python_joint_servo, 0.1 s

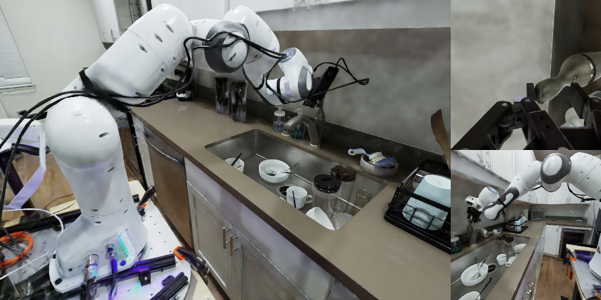R joints -2 52 4 -73 -30 176 -61, 922 52 236, 79 2 -62, -62 -1 -79, 43. Camera -10 -498 513, 52 72 -47, 81 -59 -2
arm.servo_j([-0.034, 0.900, 0.070, -1.268, -0.528, 3.077, -1.070])
arm.gripper.move(0.043)

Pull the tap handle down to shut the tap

arm.servo_j([-0.041, 0.874, 0.082, -1.310, -0.529, 3.057, -1.075])
